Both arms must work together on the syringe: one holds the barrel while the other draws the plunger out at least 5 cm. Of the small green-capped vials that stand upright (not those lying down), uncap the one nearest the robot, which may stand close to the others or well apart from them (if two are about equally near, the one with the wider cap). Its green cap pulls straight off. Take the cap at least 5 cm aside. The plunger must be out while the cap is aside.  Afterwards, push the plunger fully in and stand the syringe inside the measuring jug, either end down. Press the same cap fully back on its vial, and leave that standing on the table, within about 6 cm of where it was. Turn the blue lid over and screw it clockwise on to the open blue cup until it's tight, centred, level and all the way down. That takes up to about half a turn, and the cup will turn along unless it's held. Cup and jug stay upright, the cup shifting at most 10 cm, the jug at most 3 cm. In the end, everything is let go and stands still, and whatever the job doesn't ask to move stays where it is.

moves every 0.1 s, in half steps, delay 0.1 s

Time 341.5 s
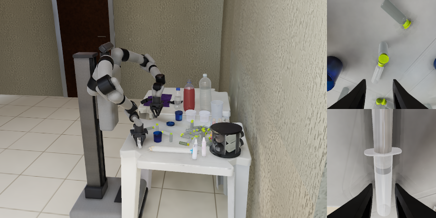C520 R464707652500600500597500524024e430595602 L490679703501600500535500594032e467599782

R500500500500500500490
R500500500500500500490
R500500500500500500492
R500500500500500500495
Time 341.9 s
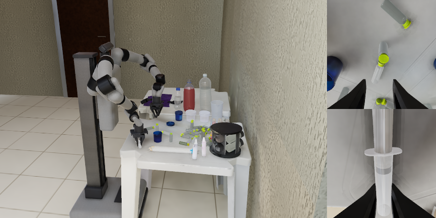C520 R464707652500600500597500524017e430595602 L490679703501600500535500594032e467599782

R500500500500500500495
R500500500500500500505
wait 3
R500486500 L496502512491492494500
R500474500 L492502524481484486500
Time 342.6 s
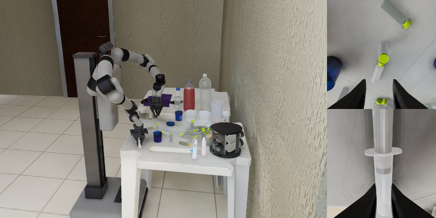C520 R464706652500600500597500524017e429594602 L490678703502600498534502594032e464598784

R501456502 L498506533475478481500
R499450496 L498512533473476482500
R505444497 L502512525472476483500
R509442499502500503500 L505512521470478484500
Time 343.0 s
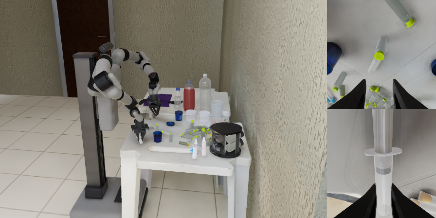C520 R466697652501600500597499524017e426589602 L490678708518596480521516596032e454595794

R526446499507500503500 L507510514470478484500
R543450500510500500500 L507508510470480484500
R549462498510502500500 L508504504469482483500
R549468498509502503500 L509502503470482484500e471486508
